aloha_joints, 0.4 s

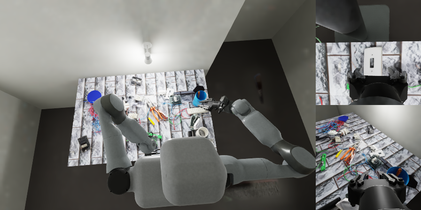R joints -37 -4 -15 110 59 -20 -36, 439 -274 230, 38 56 -74, 83 -55 0, 29. L joints 144 79 -57 -130 11 30 35, 174 113 51, 0 1 -100, -1 100 1, 81. Camera 53 41 1354, 33 -1 -94, -7 -100 -1
[2.521, 1.375, -0.996, -2.271, 0.187, 0.530, 0.613, 0.91, -0.637, -0.063, -0.263, 1.918, 1.031, -0.341, -0.623, 0.33]

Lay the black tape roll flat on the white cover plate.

[2.326, 1.162, -0.835, -2.277, 0.324, 0.286, 0.540, 0.86, -0.637, -0.063, -0.263, 1.918, 1.031, -0.341, -0.623, 0.34]
